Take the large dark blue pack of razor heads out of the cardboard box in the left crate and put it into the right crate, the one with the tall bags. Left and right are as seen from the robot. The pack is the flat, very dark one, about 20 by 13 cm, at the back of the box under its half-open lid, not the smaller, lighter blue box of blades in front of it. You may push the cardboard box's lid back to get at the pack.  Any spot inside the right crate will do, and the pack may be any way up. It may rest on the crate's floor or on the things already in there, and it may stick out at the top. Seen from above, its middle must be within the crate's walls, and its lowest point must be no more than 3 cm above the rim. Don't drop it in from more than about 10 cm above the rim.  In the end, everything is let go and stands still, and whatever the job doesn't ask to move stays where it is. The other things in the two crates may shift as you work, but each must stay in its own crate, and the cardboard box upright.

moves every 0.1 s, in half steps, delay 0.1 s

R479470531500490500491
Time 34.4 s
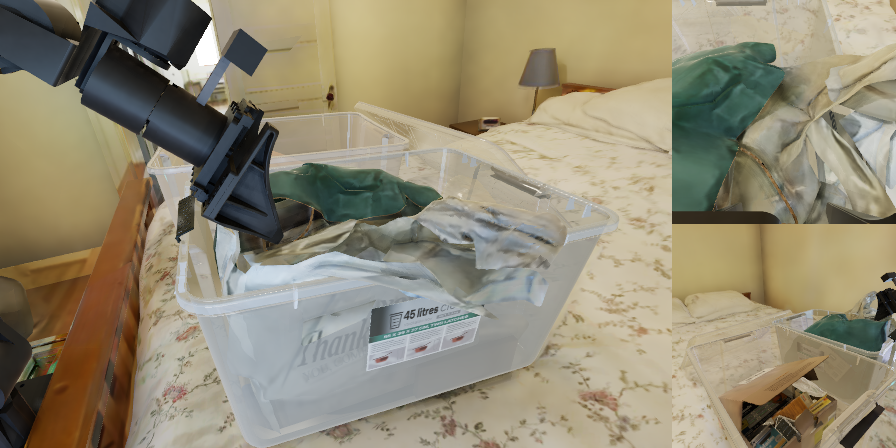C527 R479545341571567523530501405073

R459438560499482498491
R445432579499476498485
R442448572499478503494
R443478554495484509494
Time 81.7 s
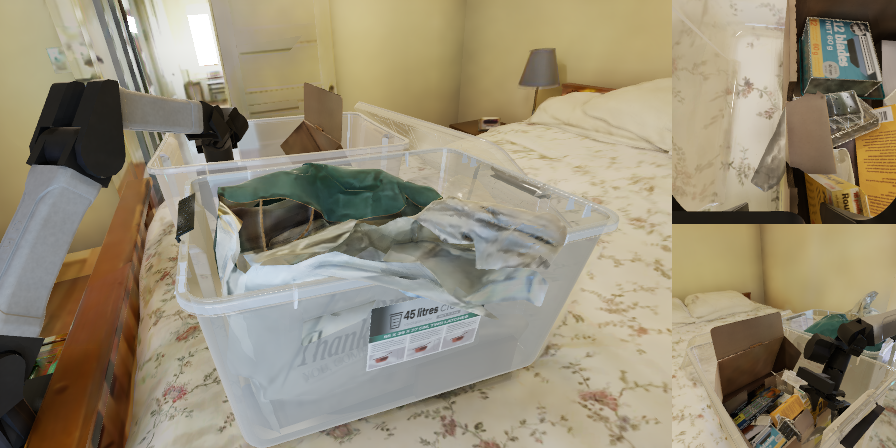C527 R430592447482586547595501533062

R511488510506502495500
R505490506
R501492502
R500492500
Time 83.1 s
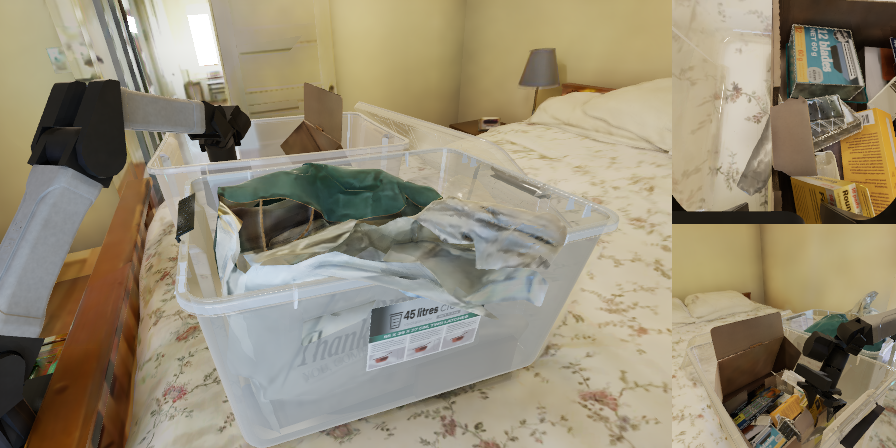C527 R433591448485585550595498531062

R495494498500500500484
R492496497500500500477
R491498495498500501491
R489504494498500501475
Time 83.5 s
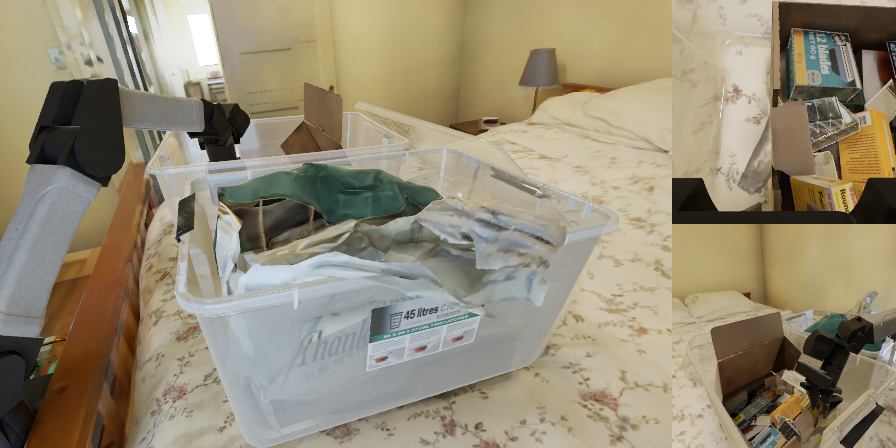C527 R433590448485585551595498531031

R489506494498500501491
R479508492497502503492
R482506495499502503507
R475506494500504504500
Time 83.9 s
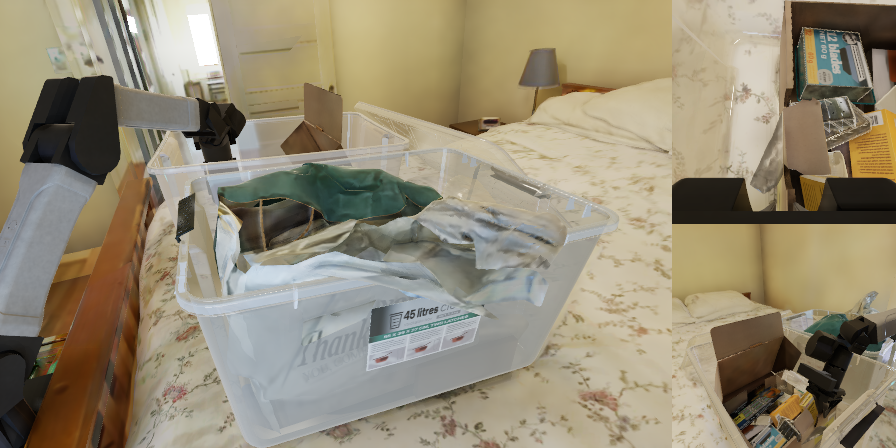C527 R430590447484585549595500531015

R473502494501504506500
R465502491500504509500
R456502489497502512500
R449504488496502515500
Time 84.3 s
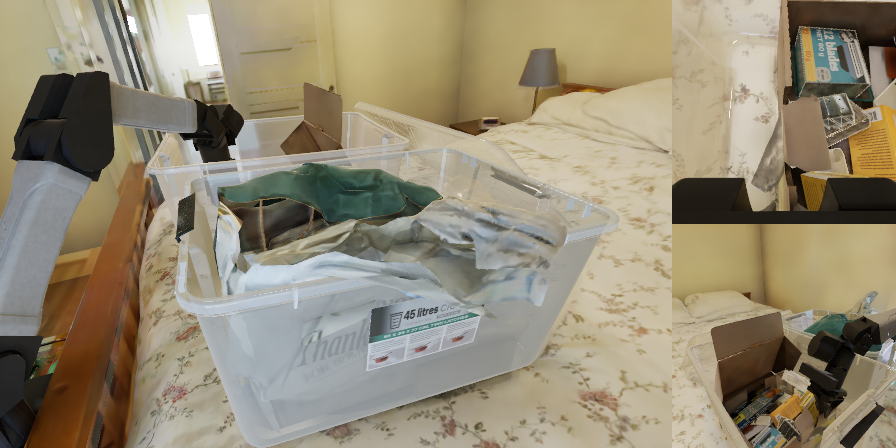C527 R430590447486584552596499528015

R445502485494500516500
R441502485494498516500
R435500483495498518500
R433500482493498518500
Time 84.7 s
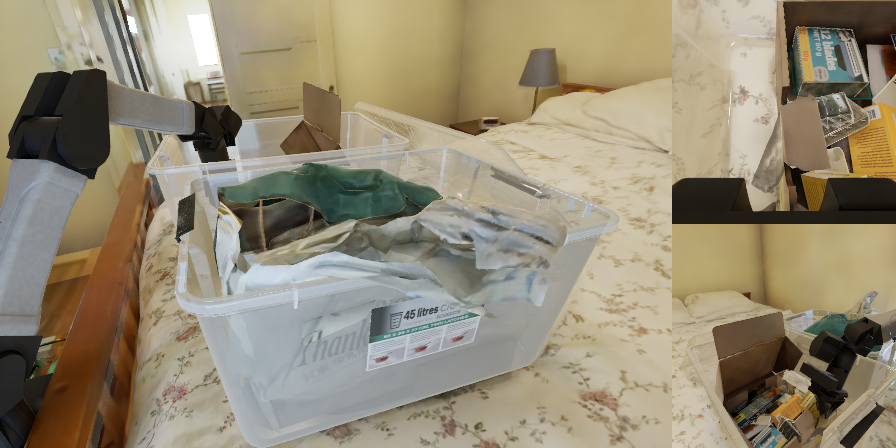C527 R429590446486584553597499526015

R430500481493498518500
R437502482491496519500
R442504482490496517500
R446502482492494517500
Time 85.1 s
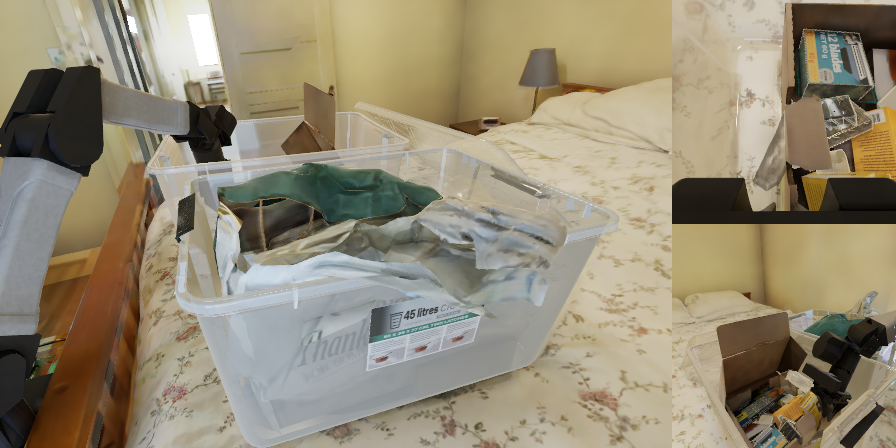C527 R427590446486583553597500525015

R446502482492494517500
R448504482492494517500
R448504482492494517500
R449502483492494517500
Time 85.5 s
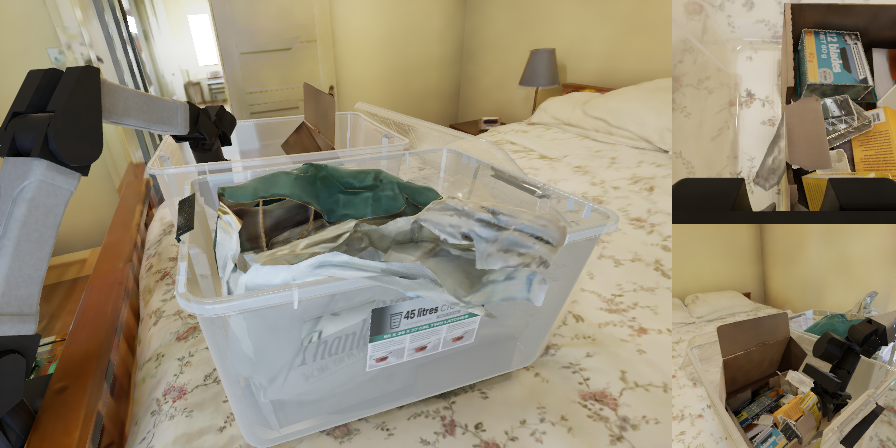C527 R426590446486583553597501524015

R453504484491494515500
R461506487493494514500
R472506491496494511500
R484506494497496508500
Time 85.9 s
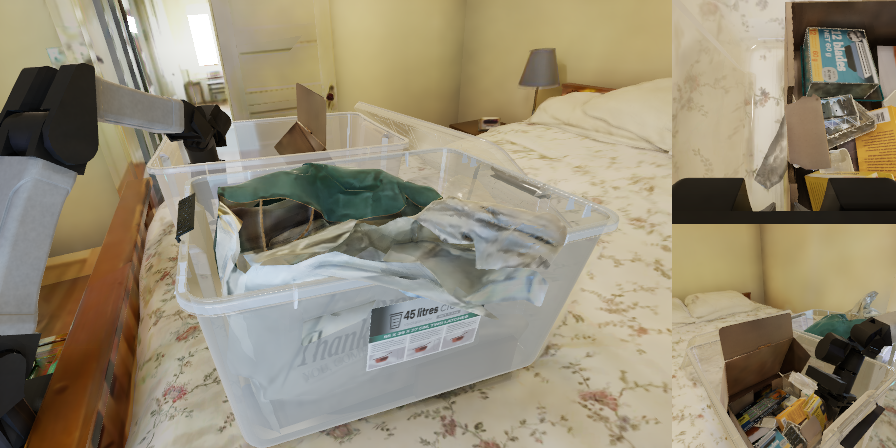C527 R422589445482584551597505525015

R492508497
R497506499
R500508500
R500506500
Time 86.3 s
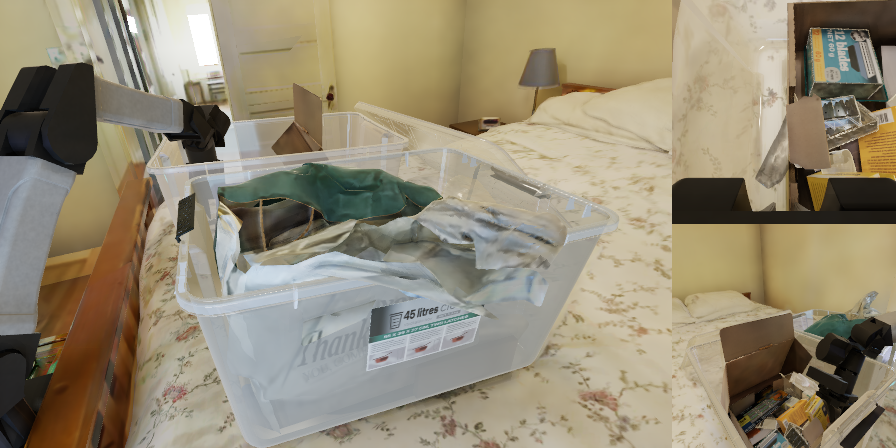C527 R420589444479584551596508526015

R501506502
R503506501
R503506501
R503506501
R503506501
R503506501
R503506501
R504498500499500498512
R507490501500500496512
R512470503500500491508
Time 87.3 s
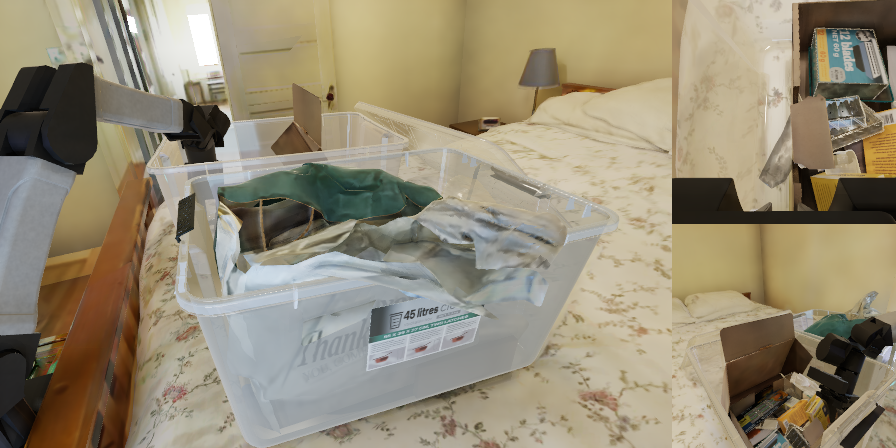C527 R418589443476583550595511528030

R520452506504500485500
R526432510505500478500
R532418514509500472500
R557412525516498462508
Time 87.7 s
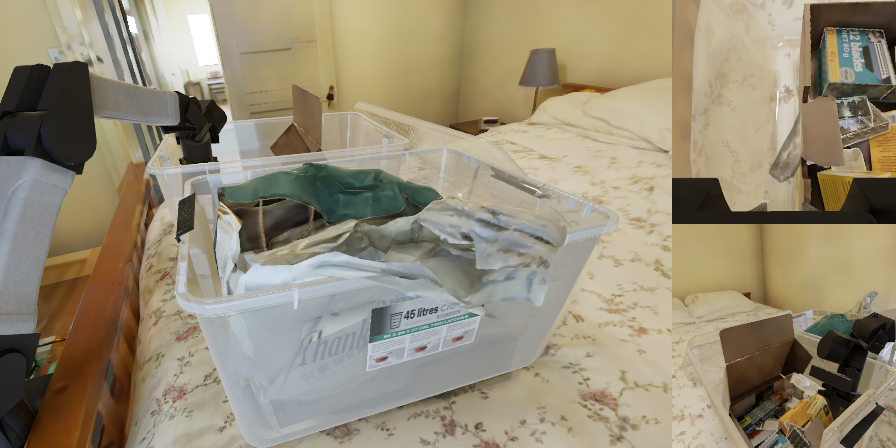C527 R415585442474585546594512531030

R596414534520502452508
R636430540521504440510
R630448536520506447506
R648474537516508443500
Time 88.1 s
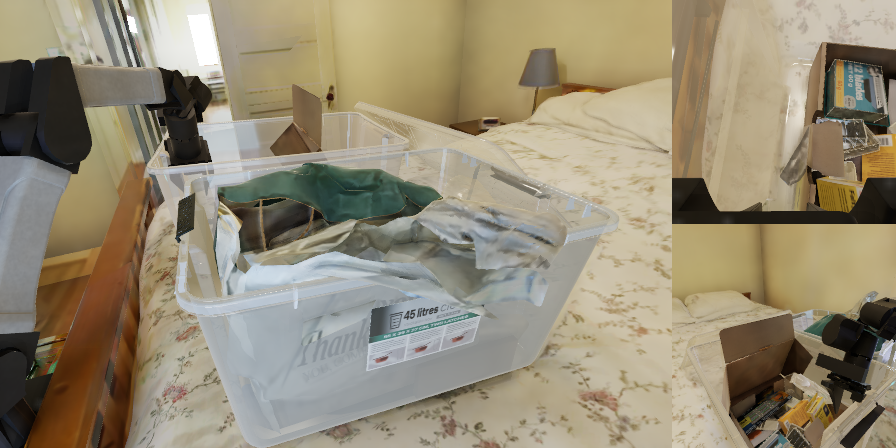C527 R414573445477584549592503539040

R641496527510512448500
R657500537511510445500
R668498543512510442500
R651492540512510449500
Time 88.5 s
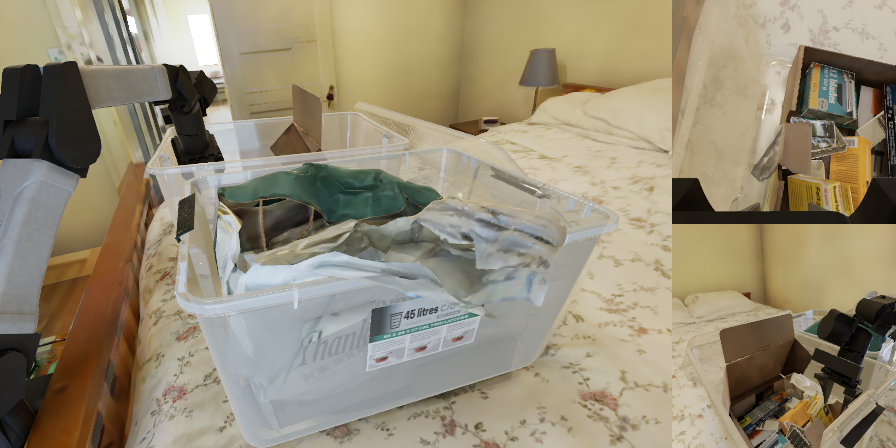C527 R424574449485585550590490543041

R655496538512510449500
R653498533511510451500
R644496532513510455500
R639502528509512457500
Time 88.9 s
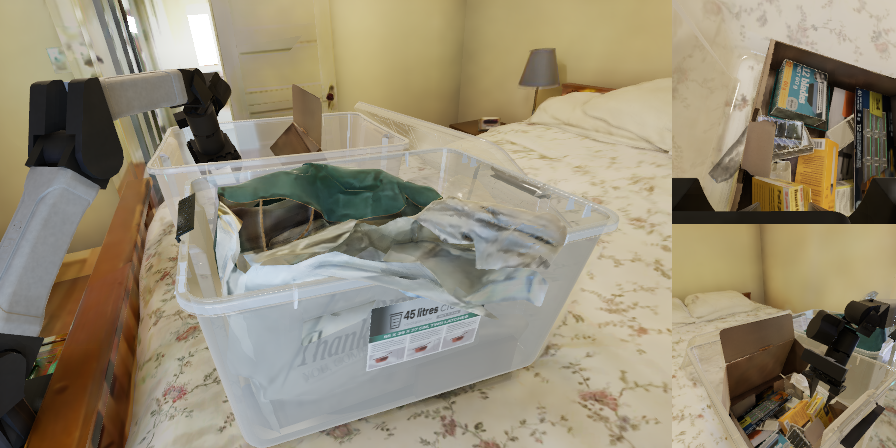C527 R433576453491585552587481546041

R633504524510512458500
R628502526511512460500
R616498520510514463500
R615494523512514462500
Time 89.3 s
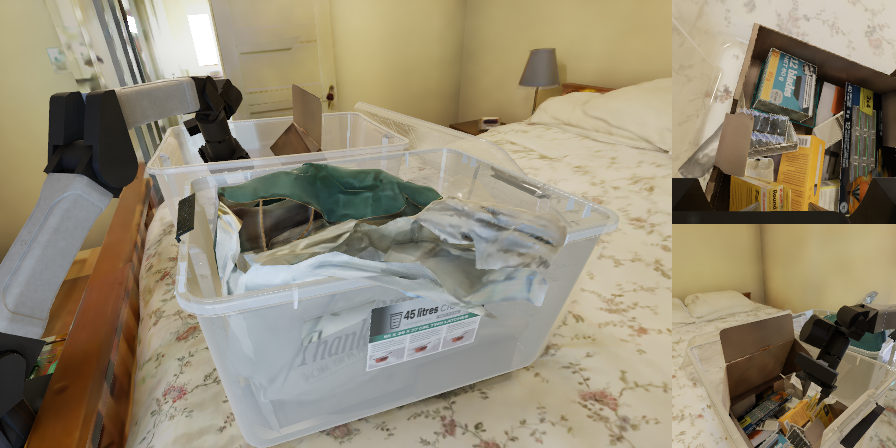C527 R437579454493586551585478548041

R614492519511516465500
R614492519512516464500
R614494519512516464500
R615496517511516465500
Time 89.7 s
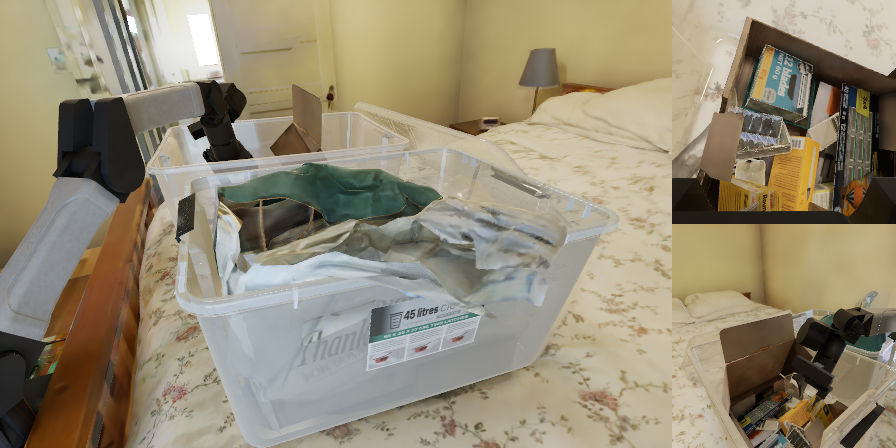C527 R439580456494586551584476549041

R613500518511516465500
R610500517509516465500
R608492516511518466500
R605482515511518466500
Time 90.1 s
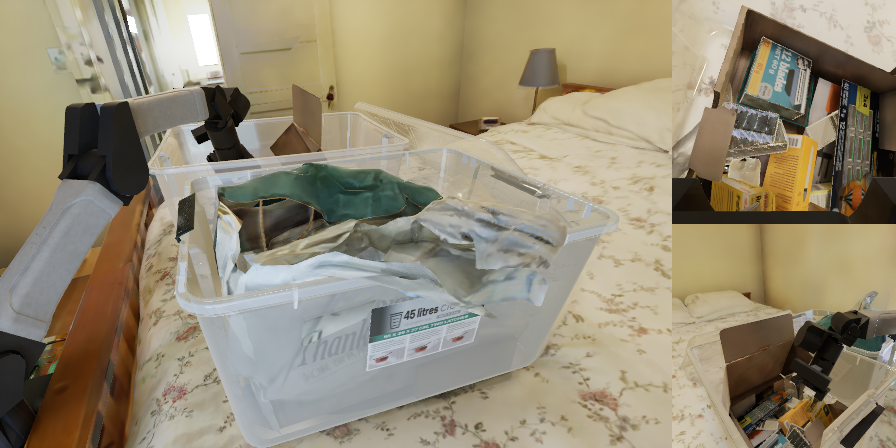C527 R441583456495586551583476550041

R602478514512518468500
R602478514512518468500
R601480510512518468500
R592484510510518469500
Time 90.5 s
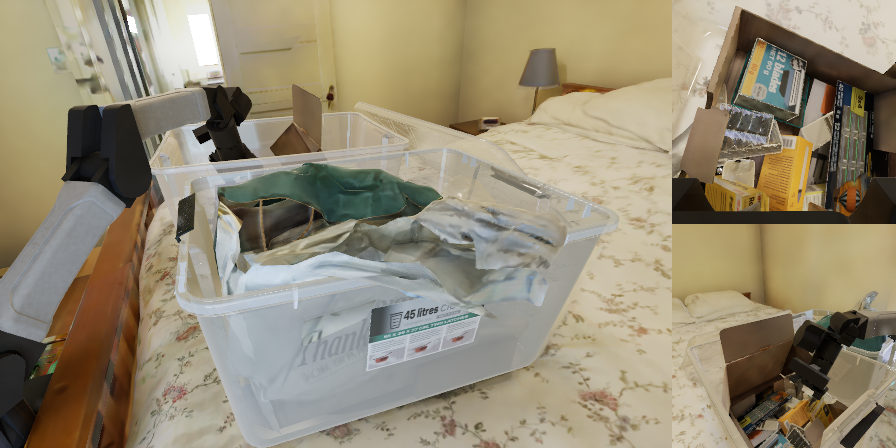C527 R443582457497585552583473549041

R572486510508514474500
R543486509506510480500
R519490509502506486500
R509496505500504491500
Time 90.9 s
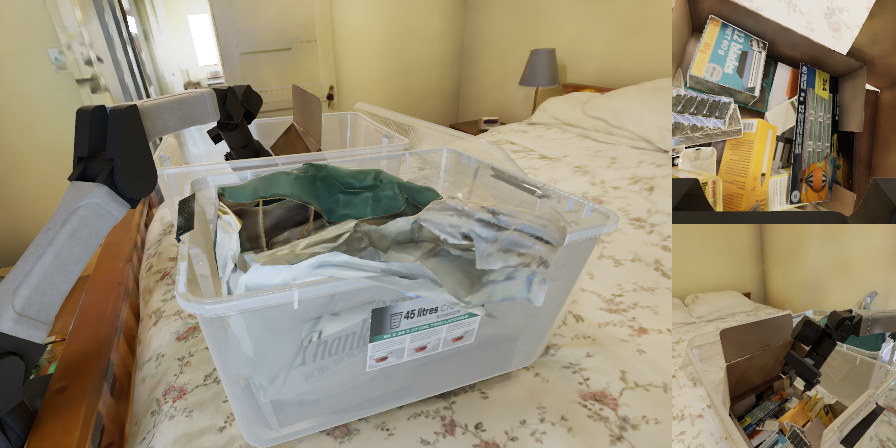C527 R454581458509583556583463542041

hold
hold
R494502501
R494502501
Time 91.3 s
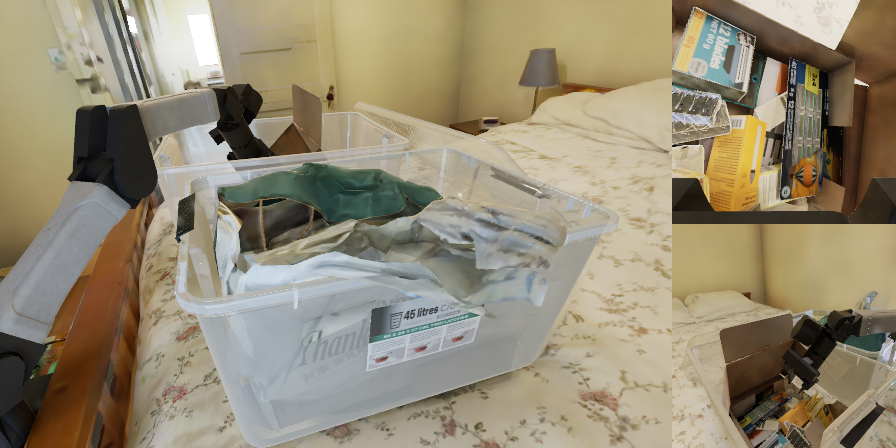C527 R455581458512583555582461541041

R494502501
R496502500
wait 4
R514514507501502497500
R531530515504506494500
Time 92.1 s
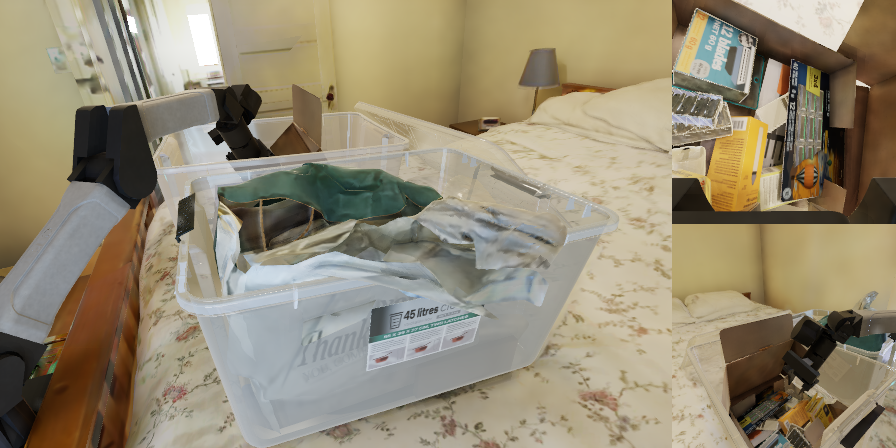C527 R455581458512582555582461541041

R540544522505508491500
R541550523506508489500
R531534517504506489500
R529528511502508490500
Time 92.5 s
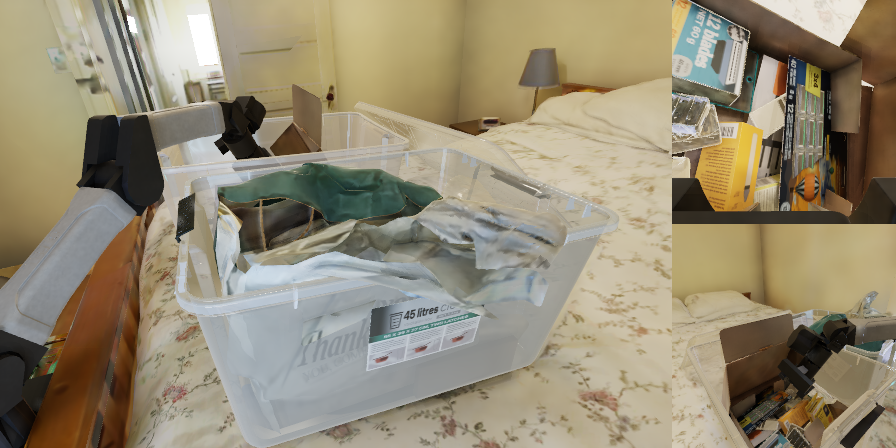C527 R457588461514582556582458540041

R526526508500506491500
R525528506500506491500
R519526503499506494500
R514518502502504495500
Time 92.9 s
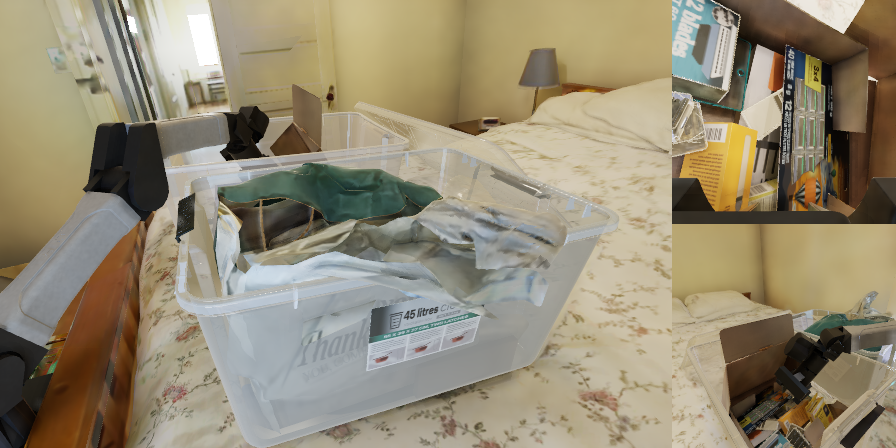C527 R459593462519581555581456538041

R512518501
R510524498
R510514498
R509508500
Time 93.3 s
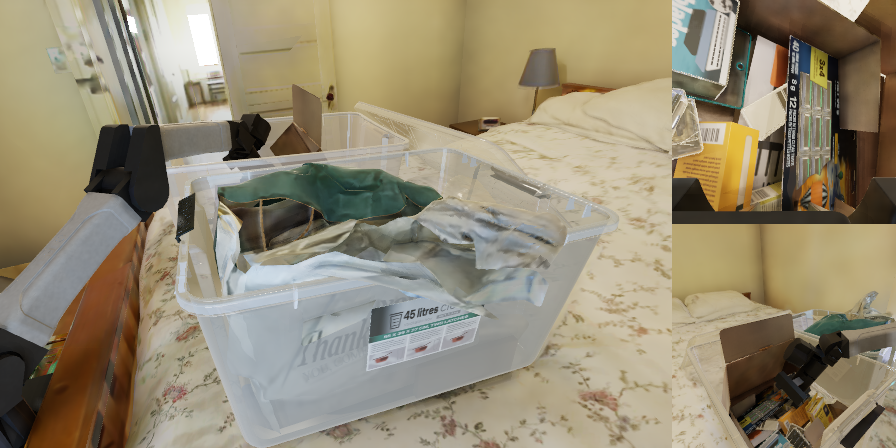C527 R460597462519582555581456538041

R509502500
R508498499
R507498497
R507498497
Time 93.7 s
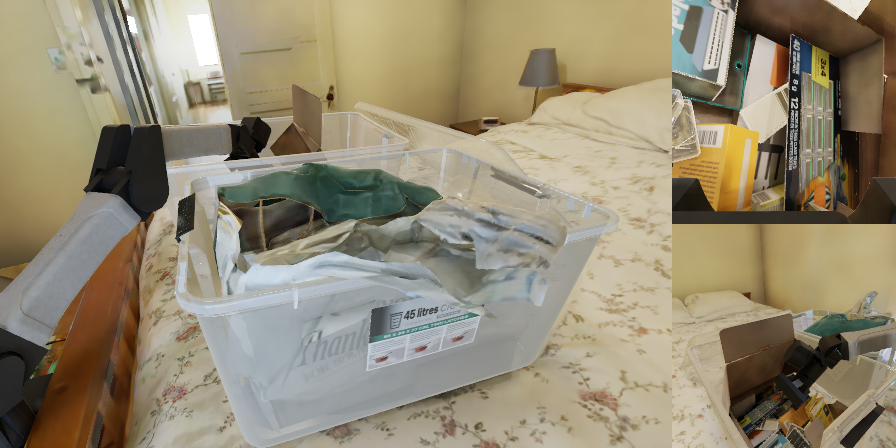C527 R460598463520581555581455538041

R507498497
R506496495
R506496495
R506496495
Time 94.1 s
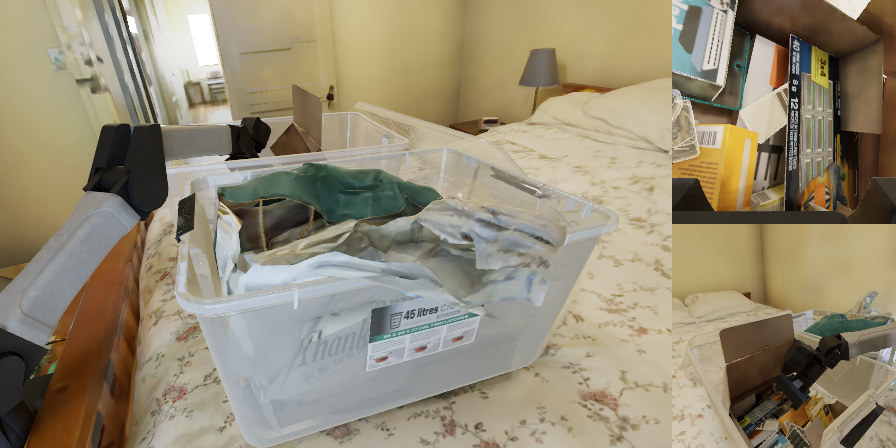C527 R460598463520581556581454537041

R505498496
R505498496
R505498496
R505498496
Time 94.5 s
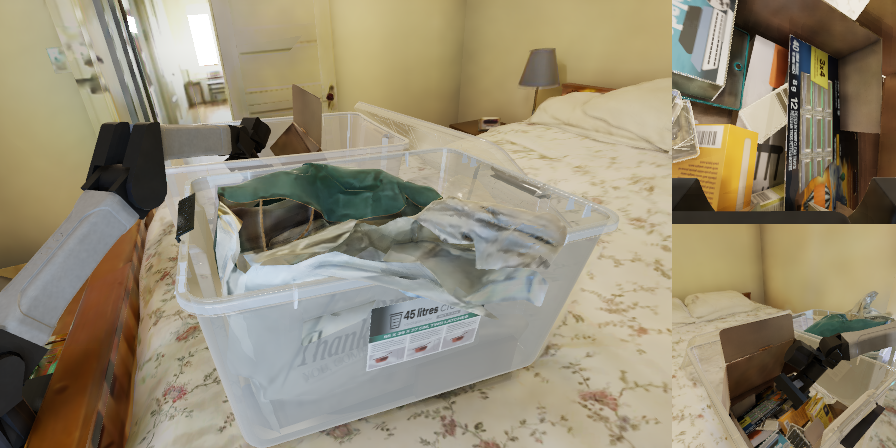C527 R460598463520580556581454537041

R505498496
R505498496
R505498496
R505498496
R505498496
R503498497
R504498498
R504498498
R504498498
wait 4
R492500506
R486498513
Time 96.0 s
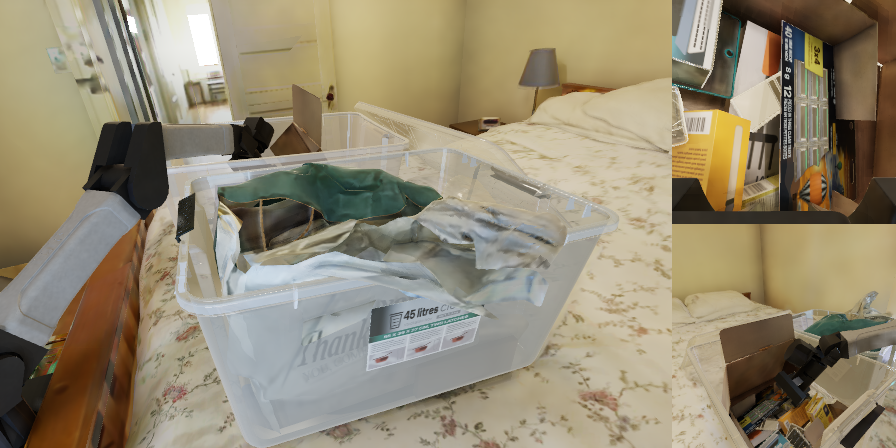C527 R463598461522581554581454536041

R484498514
R488498512
R491500510
R492500508
R502500510503496497500
R510502509504494494500
R510502509504494494500
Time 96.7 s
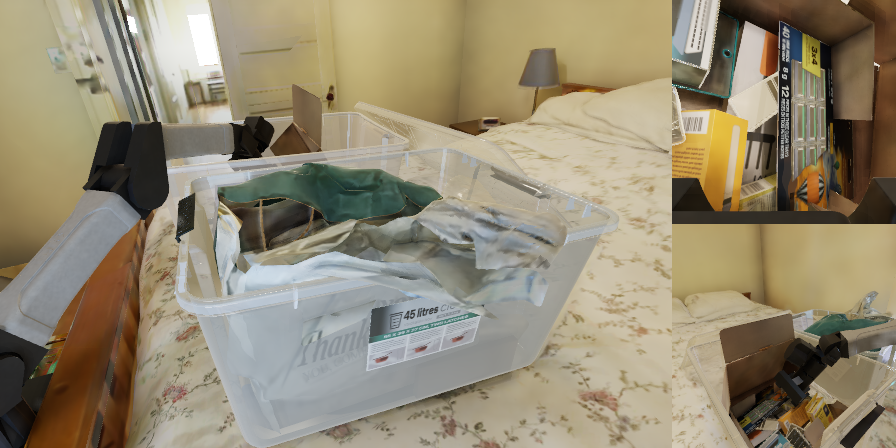C527 R463597461522581555581453536041

R514504507500496491500
R514506502500498489500
R516506502498500490500
R521506502500498489500
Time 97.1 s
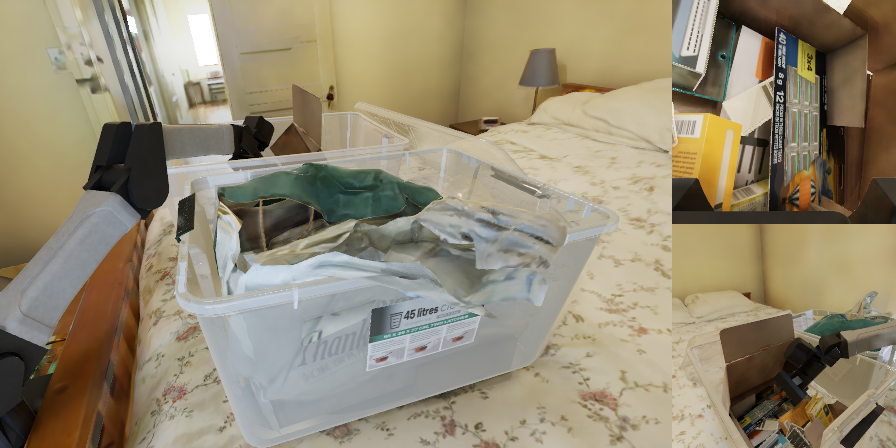C527 R464596463524579557578450537041

R522508501500498489500
R521510502500498491500
R514514498499500494500
R510518493
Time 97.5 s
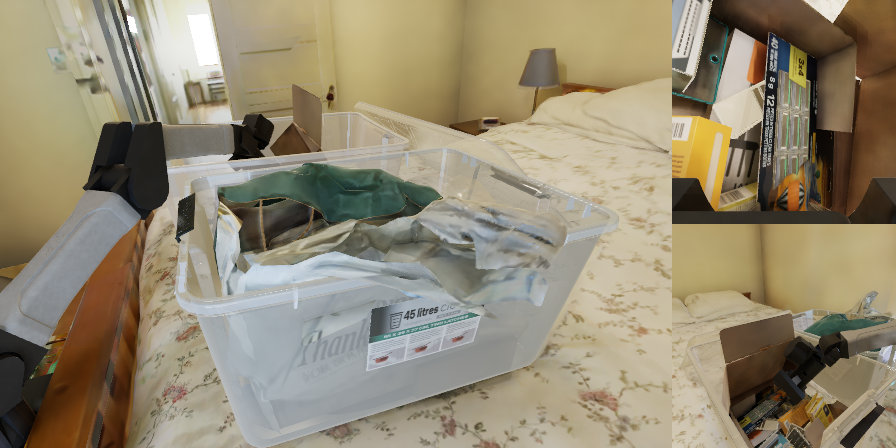C527 R466595465525577559575446538041

R507520490
R507516490
R507514490
R505512491
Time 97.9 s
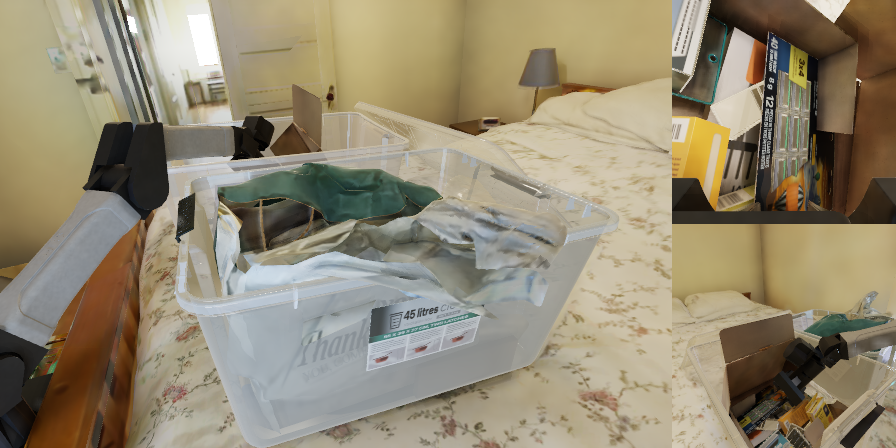C527 R466596465526576559574445538041

R503510492
R503508492
R501506493
R502504495
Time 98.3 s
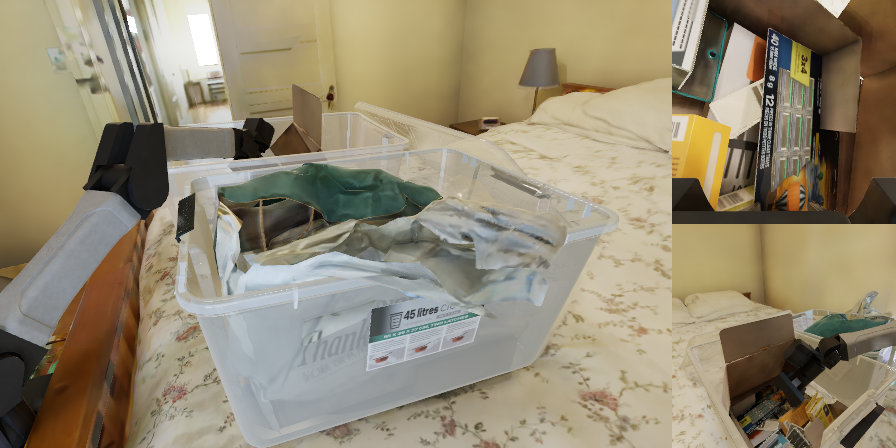C527 R466596464527576559574445538041

R500502496
R500500496
R500502496
R500502496
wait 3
R491494495498502505505
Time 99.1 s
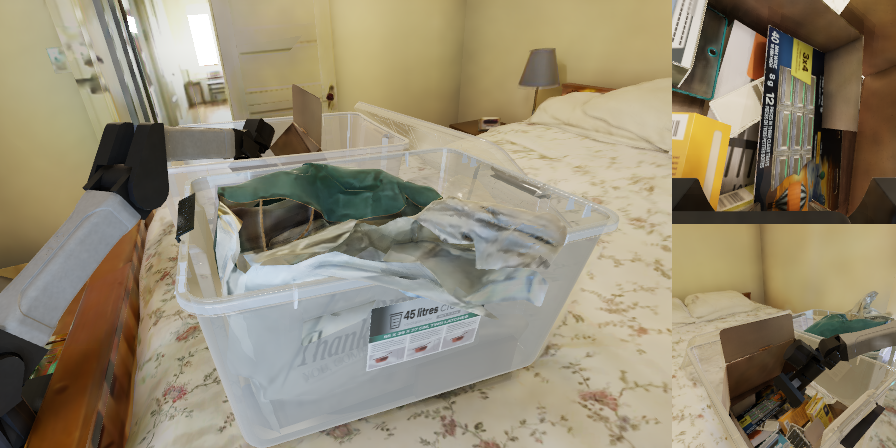C527 R466597464527577558574445538041

R483488492498502510505
R478486490499502513507
R472488491500502515505
R470486491502502514505
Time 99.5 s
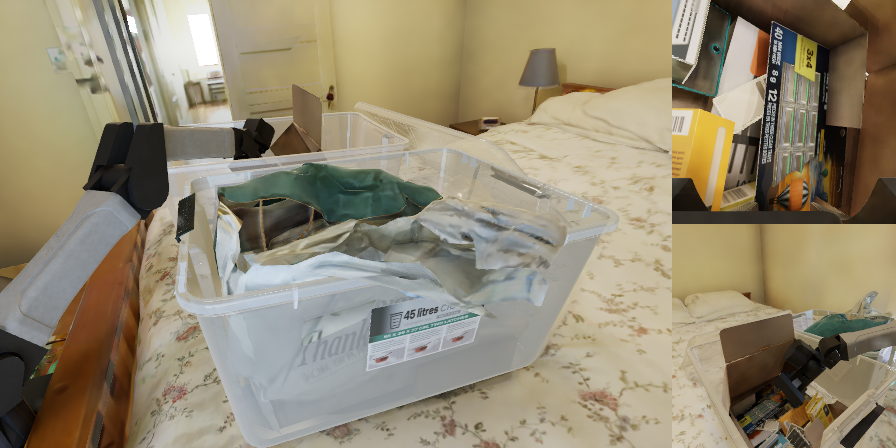C527 R466597463526578557575447538048

R473490494501502513500
R475496498502500510500
R477500502504500509500
R478506501504500509500
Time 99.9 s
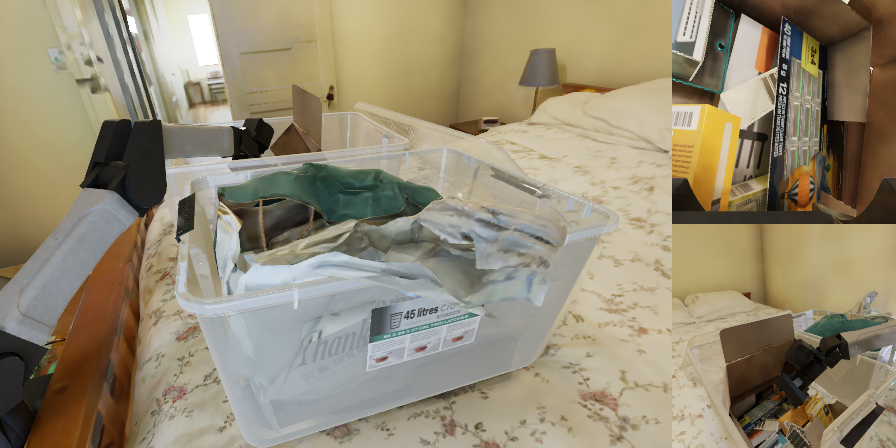C527 R465597462526579556577448538048

R478506501502500510500
R479506503502500510500
R479506503501500508500
R479506503501498508500
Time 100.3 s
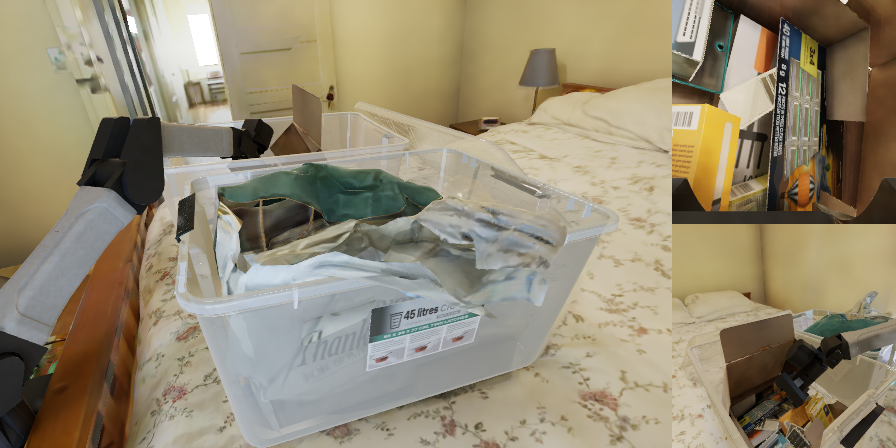C527 R465597461526578556577448537048

R481506502501498508500
R480506500500500509500
R483504501500500509500
R485504500500498509500
R485504500499498507500
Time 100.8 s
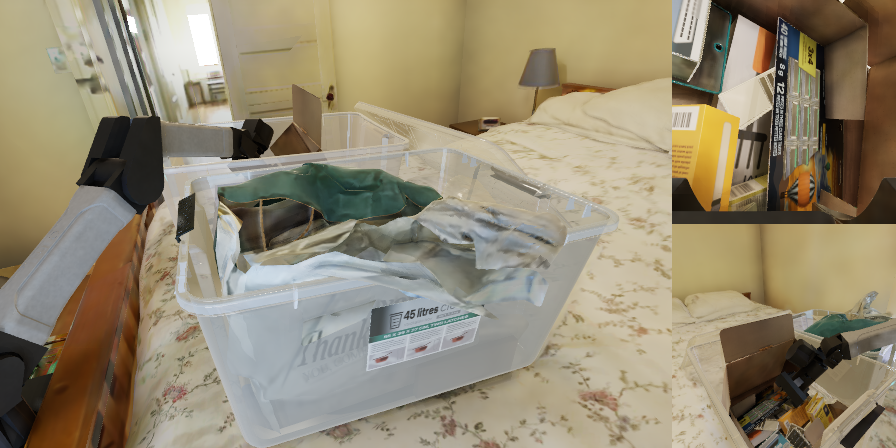C527 R465597461526578557578448536048

R487504499499498507500
R487504499498496505500
R487504499
R489504500
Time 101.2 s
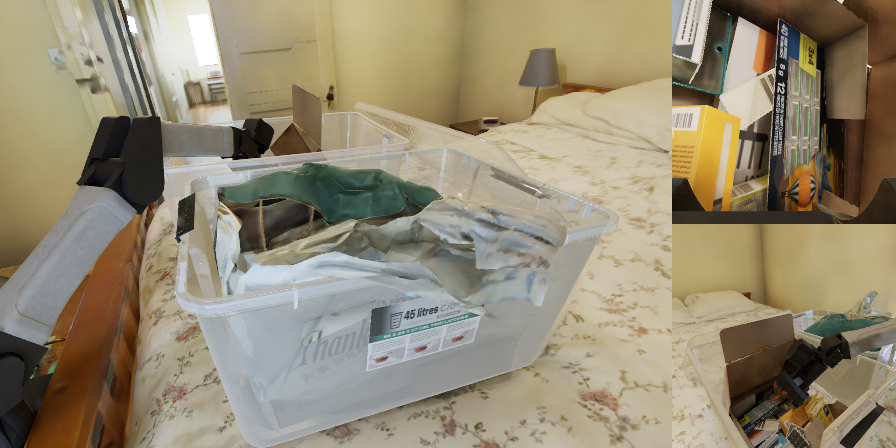C527 R465597461525578557578449535048

R491504500
R492504501
R494504501
R496502502
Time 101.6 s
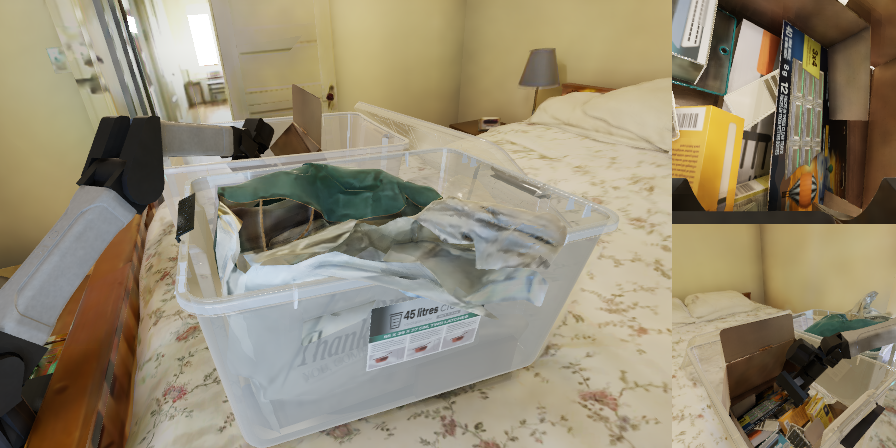C527 R464597461524579557579450536048

R496502502
R496502502
hold
hold
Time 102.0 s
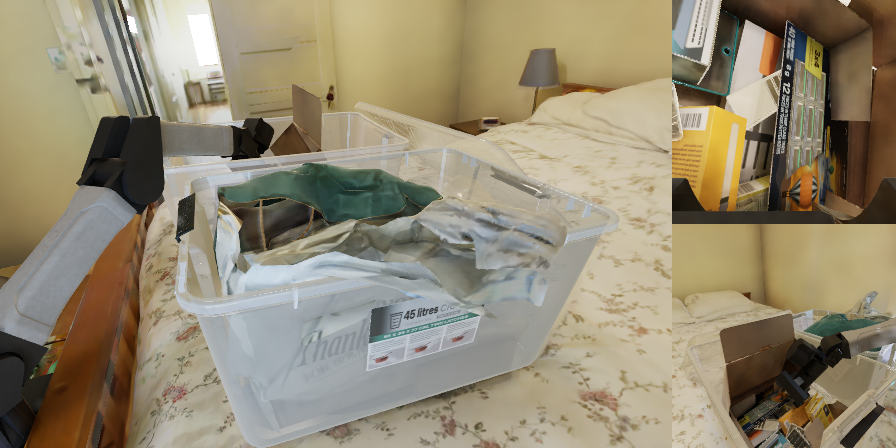C527 R464597461523579557579451537048

R504504505501500497496
R510506507
R515506509501500497495
R525504513
R530504513504502494500
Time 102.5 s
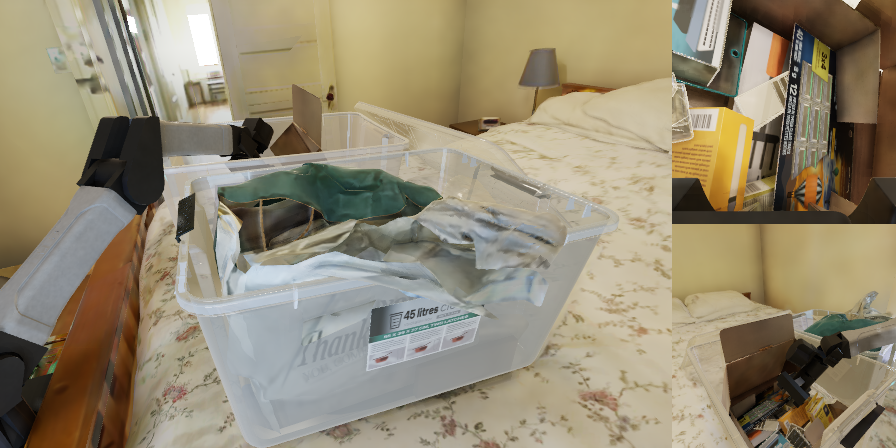C527 R462598461521581555580453539041

R532504512504504494500
R532504512506504493500
R532504512508504492500
R532502512508504492500
